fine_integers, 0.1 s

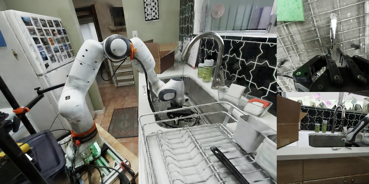R 521 -269 53, -1 0 -100, -49 87 1, 21. Camera -122 -626 682, 60 67 -44, 70 -70 -13
52062,-26856,5281,8010,-30278,-45,2108

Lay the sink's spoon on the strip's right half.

52311,-27060,4818,8030,-30321,-28,45
